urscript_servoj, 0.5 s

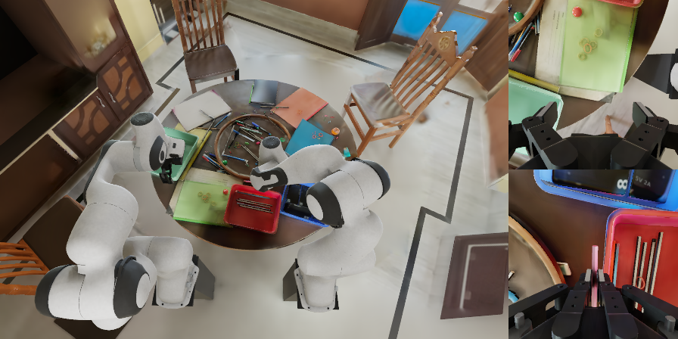R joints 5 5 24 -146 -3 149 83, 398 -85 104, -2 1 -100, -99 12 2, 6. L joints 0 -40 1 -153 -1 112 46, 330 308 309, -1 -2 -100, -100 -2 1, 85. Camera -191 -30 1257, 50 1 -87, 2 -100 1
servoj([0.0842, 0.0892, 0.4113, -2.5406, -0.0471, 2.6087, 1.4419]) # right
rq_move(237) # right
servoj([0.0052, -0.6987, 0.0176, -2.6679, -0.0170, 1.9532, 0.7960]) # left
rq_move(0) # left

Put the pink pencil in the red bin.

servoj([0.1670, -0.0814, 0.4938, -2.7407, 0.0900, 2.6681, 1.5433]) # right
rq_move(254) # right
